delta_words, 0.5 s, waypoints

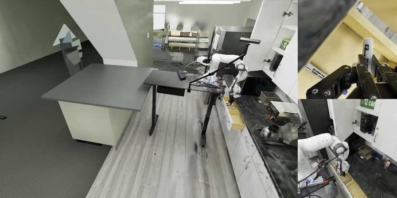R 1336 1415 2019, 2 96 -28, -89 -11 -44, 15. Camera 1355, 0 54 84, 100 0 0

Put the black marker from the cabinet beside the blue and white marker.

R right 4 down 46 near 2 ccw 1 tipright 1 close 15
